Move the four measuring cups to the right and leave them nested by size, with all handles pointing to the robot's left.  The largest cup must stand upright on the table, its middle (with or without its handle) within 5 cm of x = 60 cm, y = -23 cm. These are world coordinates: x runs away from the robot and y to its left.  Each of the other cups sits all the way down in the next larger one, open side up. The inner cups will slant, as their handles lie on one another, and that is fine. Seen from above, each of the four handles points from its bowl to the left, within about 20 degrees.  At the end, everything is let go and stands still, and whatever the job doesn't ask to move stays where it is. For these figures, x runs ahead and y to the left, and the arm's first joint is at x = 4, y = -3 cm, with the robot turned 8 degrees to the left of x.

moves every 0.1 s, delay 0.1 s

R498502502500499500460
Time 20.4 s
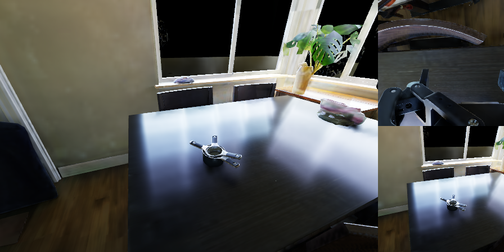C527 R577522295520598499405520477088e641418212

R497504505500498500460
R489514516500494501460
R481523528500490502471
R471537544499484502481
R465546555498481502492
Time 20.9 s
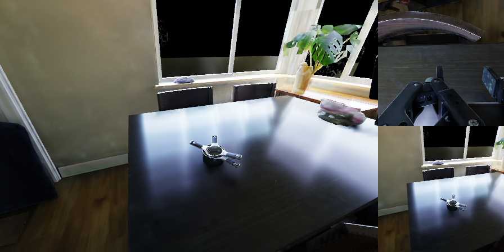C527 R573527299518598502406518471045e637417220

R459552564496479502500
R455555569495478502500
R453557571495477502500
R452558572495477502500
R452559572495477502500
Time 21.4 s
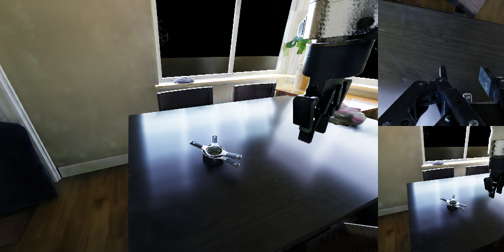C527 R561543318515599504415515449046e624415244

R451558573495477502500
R452558573495477503500
R452558573496477503500
R456552567497479503500
R461547561497481502500
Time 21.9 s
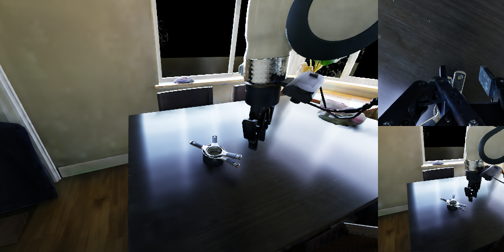C527 R546562340511599503432509427046e610425275

R471533547498486502500
R479521535499490501500
R488510524500494500500
R494502516501496500500
R498498511501497499500
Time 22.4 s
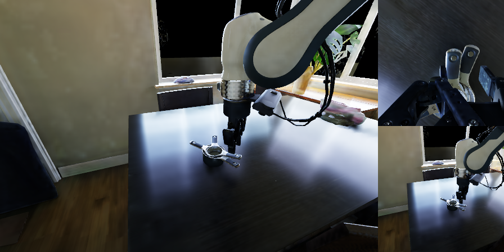C527 R537574352508600501442505419046e604437289

R501497509
R501497508
R502497507
R502498506
R503499504
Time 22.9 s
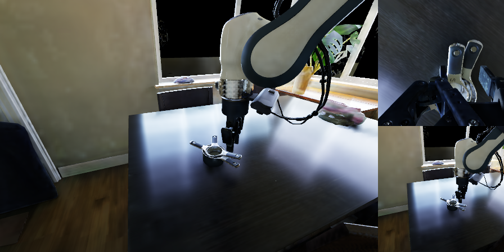C527 R536573353508600502444506418046e604438290

R502500502
hold
hold
hold
hold
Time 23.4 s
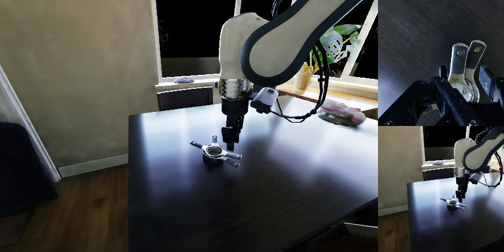C527 R537573354509600502444507417046e604438290

hold
R501502500501501501500
R501503501
R503512500502503502500
R505520499502504502500
R504527499503504503500
R503531498503504503500
R500525498502503503500
R498518497502503502500
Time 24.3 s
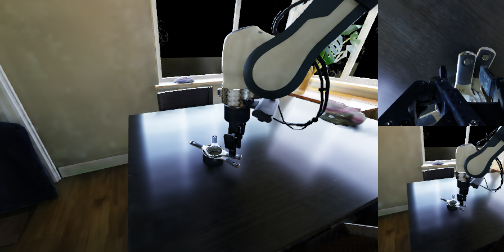C527 R539580355509600502443507418046e603441292

R498509495501503501500
R500503494501503500500
R499500495
R499499495
R499499495
R499499495
R499499495
R499499495
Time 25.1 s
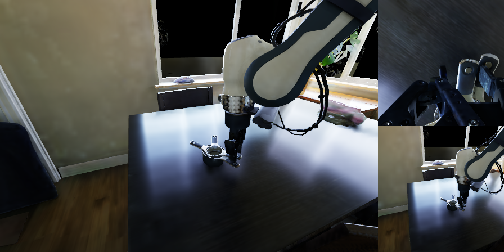C527 R540584354509600501443506418046e602443294

R499499496
R500499497
hold
R501498501
R501497501
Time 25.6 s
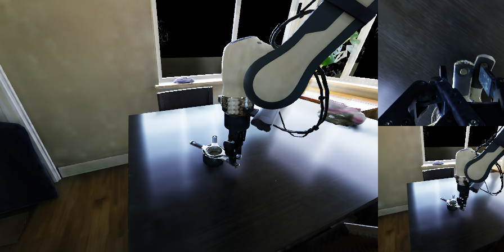C527 R540584353510600501441507419046e602442293

R501498501
R500498500
hold
hold
hold
